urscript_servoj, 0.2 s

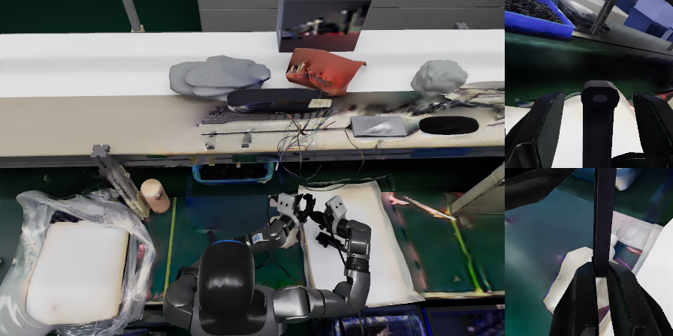R joints -14 -62 -23 5 42 48 66, 284 -253 152, 57 67 -48, 61 -73 -30, 7. L joints -71 -11 -55 23 -68 1 44, 318 -231 204, 74 -67 -9, -56 -68 47, 44. Camera -96 -29 1101, 51 -3 -86, -4 -100 1
servoj([-0.2445, -1.0755, -0.3986, 0.0862, 0.7377, 0.8328, 1.1527]) # right
rq_move(232) # right
servoj([-1.2382, -0.1970, -0.9664, 0.3982, -1.1880, 0.0140, 0.7684]) # left
rq_move(119) # left

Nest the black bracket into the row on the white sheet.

rq_move(255) # right
servoj([-1.2384, -0.2015, -0.9674, 0.4011, -1.1878, 0.0106, 0.7686]) # left
rq_move(99) # left
